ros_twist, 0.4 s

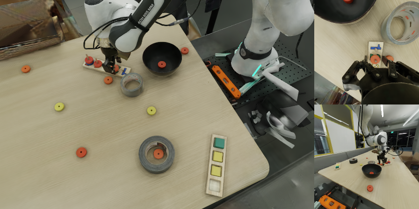R 577 -173 27, -2 1 -100, 64 76 -1, 59. Camera 627 436 795, -17 -43 -89, -93 38 0

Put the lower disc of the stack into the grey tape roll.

twist: {linear: {x: 0.000, y: -0.001, z: 0.001}, angular: {x: 0.00, y: 0.00, z: 0.00}}
gripper: {position: 0.058}
